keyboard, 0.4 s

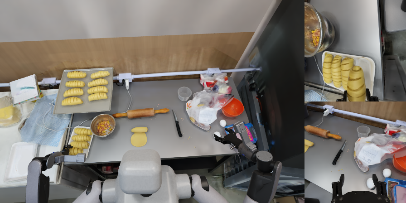R 382 916 379, -37 57 73, 89 -1 46, 70. L -493 1060 318, 2 89 46, -2 46 -89, 47. Camera 1144, 0 84 54, 100 0 0

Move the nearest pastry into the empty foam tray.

L> a88 r41 s21 i6 q8 j1 x3
